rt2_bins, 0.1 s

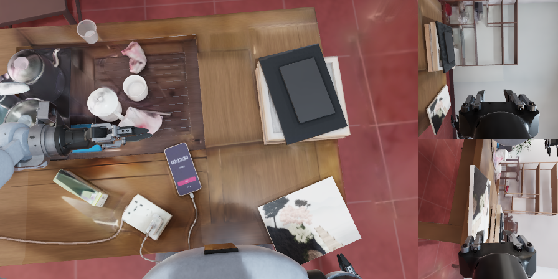R 29 -349 71, 94 31 -17, 14 12 98, 43. L 364 142 360, 0 -100 1, 0 1 100, 43. Camera 166 15 1139, 22 -2 -98, -8 -100 0

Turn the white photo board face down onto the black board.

0 124 130 119 133 122 129 129 128 128 128 128 128 128 130
